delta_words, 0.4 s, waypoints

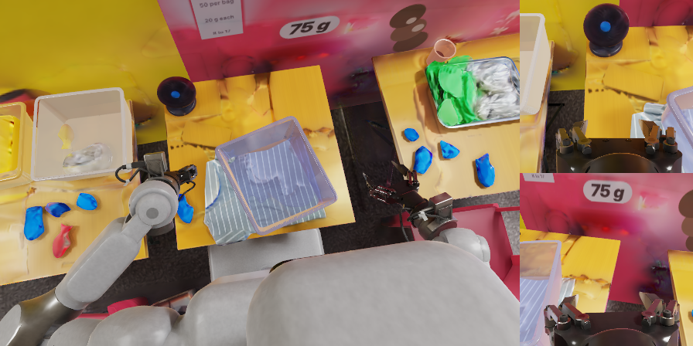R 329 867 219, -31 59 75, 92 -1 39, 88. L -234 903 231, -7 87 48, 99 0 14, 74. Camera 1129, 0 97 23, 100 0 0

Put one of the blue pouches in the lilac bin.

L left 24 down 128 near 98 tipnear 8 ccw 20 tipright 3 close 1
